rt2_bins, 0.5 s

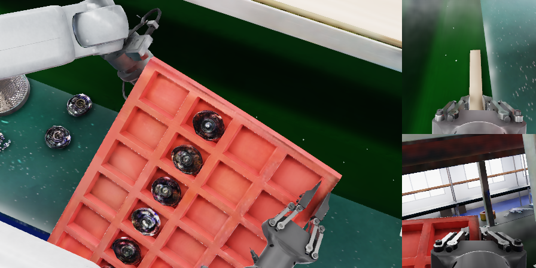R 382 -284 202, 98 -21 -4, -22 -95 -20, 19. L 501 -5 12, -1 -64 -77, -100 2 0, 26. Camera 38 -222 984, 41 17 -90, 39 -92 0

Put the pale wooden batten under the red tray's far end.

0 128 128 128 128 128 128 255 127 133 132 128 128 127 136
